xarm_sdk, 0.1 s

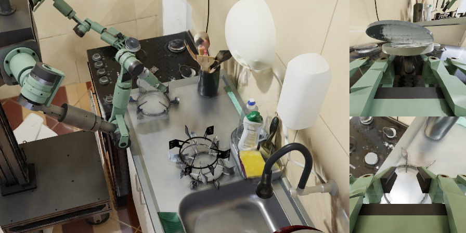R 487 -250 87, 46 27 -85, 51 -86 1, 41. L 485 266 -106, 57 -82 -9, -82 -57 0, 20. Camera 147 -1614 1430, 20 65 -74, 96 -29 0
right.set_servo_cartesian([487.4, -249.9, 86.6, 179.7, -32.2, 30.7])
right.set_gripper_position(460)
left.set_servo_cartesian([484.7, 266.4, -105.9, -176.9, -84.8, -58.1])
left.set_gripper_position(223)

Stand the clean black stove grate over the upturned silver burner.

right.set_servo_cartesian([488.3, -248.5, 84.5, 179.8, -32.2, 30.4])
right.set_gripper_position(449)
left.set_servo_cartesian([484.7, 266.2, -107.6, -174.8, -84.9, -60.4])
left.set_gripper_position(0)
